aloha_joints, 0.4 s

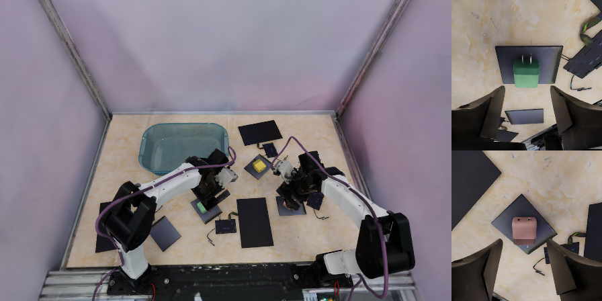R joints 10 80 50 -41 -14 -38, 264 -242 64, 26 29 -92, 76 -65 1, 70. L joints -40 104 75 -51 2 15, 260 92 60, 10 -14 -98, -82 -58 0, 69. Camera -127 43 949, 57 -3 -82, -3 -100 2
[-0.692, 1.810, 1.311, -0.893, 0.042, 0.257, 0.80, 0.167, 1.399, 0.880, -0.720, -0.236, -0.669, 0.81]

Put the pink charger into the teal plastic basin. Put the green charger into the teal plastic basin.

[-0.684, 1.822, 1.218, -0.778, 0.045, 0.269, 0.79, 0.152, 1.431, 0.782, -0.607, -0.252, -0.706, 0.80]
